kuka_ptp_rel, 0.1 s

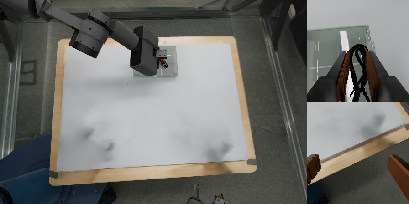R joints -136 -41 88 -90 54 -3, 495 -241 160, 43 38 -82, 66 -75 0, 67. L joints -33 64 -76 -62 48 -29, 577 194 96, 52 -29 -80, -50 -87 0, 15. Camera 389 -33 727, 15 18 -97, 89 -45 5

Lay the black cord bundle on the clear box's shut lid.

R: GRIP(68.0)
L: PTP_REL {A1 0.07, A2 -1.21, A3 -1.04, A4 1.64, A5 0.17, A6 -2.23}
L: GRIP(11.2)
